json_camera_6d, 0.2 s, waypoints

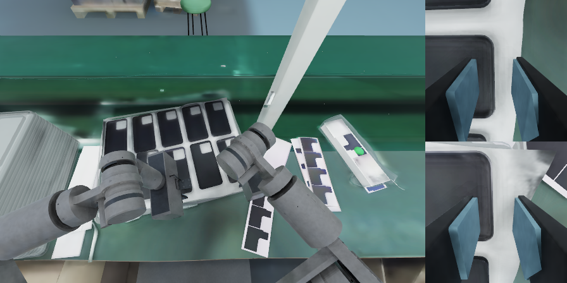R 94 122 554, 3 47 88, 28 85 -46, 25. L -97 157 528, 19 43 88, 24 85 -47, 25. Camera 625, 1 -48 -87
{"right": {"position": [0.094, 0.122, 0.554], "rotation": [0.960, -0.259, 0.104, 0.278, 0.846, -0.455], "gripper": 0.025}, "left": {"position": [-0.097, 0.157, 0.528], "rotation": [0.952, -0.300, -0.063, 0.238, 0.852, -0.466], "gripper": 0.025}}

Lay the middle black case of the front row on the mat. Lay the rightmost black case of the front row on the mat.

{"right": {"position": [0.095, 0.131, 0.570], "rotation": [0.958, -0.265, 0.112, 0.286, 0.838, -0.464], "gripper": 0.013}, "left": {"position": [-0.096, 0.165, 0.542], "rotation": [0.950, -0.305, -0.060, 0.243, 0.848, -0.472], "gripper": 0.013}}
